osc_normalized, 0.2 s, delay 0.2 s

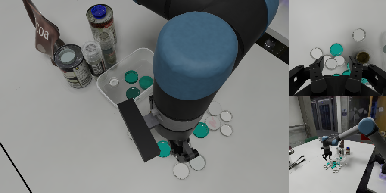R 684 231 97, 0 0 -100, -26 -96 0, 51. Camera 808 298 547, -30 -34 -89, -74 67 -1

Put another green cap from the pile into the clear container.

[-0.005, 0.001, -0.126, 0.000, 0.000, 0.000, -0.20]
